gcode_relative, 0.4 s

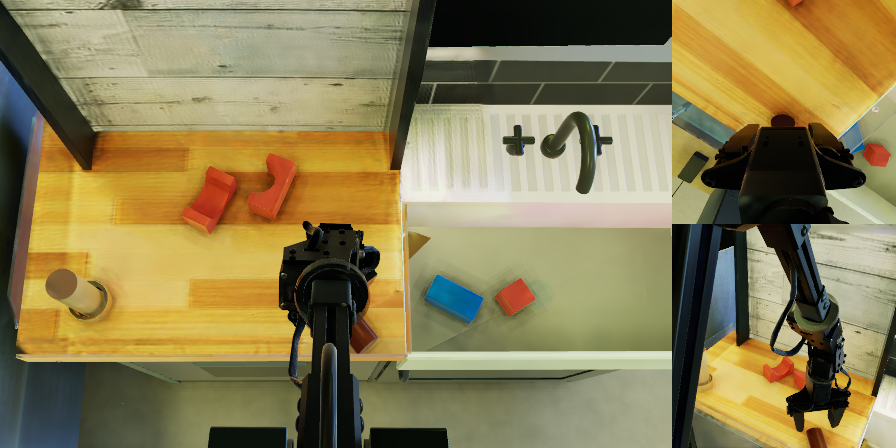R 288 -1 136, 1 -1 -100, 64 -77 1, 46. Camera 150 3 817, 30 -1 -95, 2 -100 1

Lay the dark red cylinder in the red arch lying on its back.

G91 G1 X2.1 Y-1.0 Z-21.5 A0.0 B0.1 C0.0 S42.8
